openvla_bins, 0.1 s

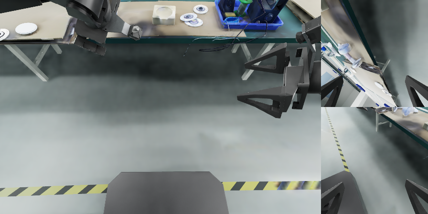R 192 -59 315, -78 -7 62, 43 -78 46, 99. L -164 -217 405, -22 -14 97, -32 95 7, 99. Base. Camera 397, 0 -50 -87

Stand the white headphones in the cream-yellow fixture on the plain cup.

128 128 128 128 128 128 253 128 128 128 128 128 128 253 132 129 127
